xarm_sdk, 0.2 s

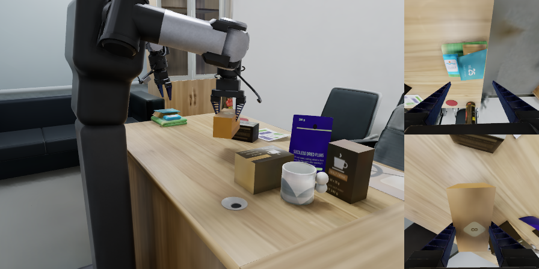R 394 -98 144, -1 1 -100, 69 -73 -1, 65. L 376 478 136, 14 -1 -99, 0 100 -1, 103. Camera -227 -1045 427, 45 84 -29, 88 -48 0
right.set_servo_cartesian([393.7, -97.8, 143.9, -179.4, 0.1, 43.4])
right.set_gripper_position(538)
left.set_servo_cartesian([375.7, 477.8, 136.4, -179.5, 8.0, -179.8])
left.set_gripper_position(845)

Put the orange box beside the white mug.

right.set_servo_cartesian([380.1, -159.1, 155.8, -179.9, -0.1, 30.3])
right.set_gripper_position(384)
left.set_servo_cartesian([375.6, 477.8, 136.2, -179.6, 8.0, -179.8])
left.set_gripper_position(850)
